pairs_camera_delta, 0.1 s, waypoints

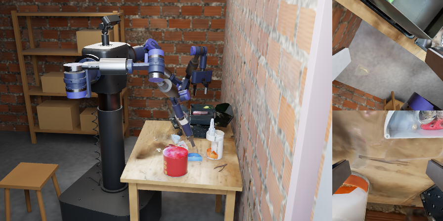R 149 187 1947, 36 83 44, -25 -37 90, 89. L 247 -126 2307, -5 93 36, -88 13 -46, 90. Camera 909, 0 -94 -34

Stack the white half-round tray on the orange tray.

R: position x=-20 y=-9 z=+11 rotation rx=-0.6 ry=+0.5 rz=-0.2 grip=+1 | L: position x=+0 y=+0 z=+0 rotation rx=-0.1 ry=+0.0 rz=+0.0
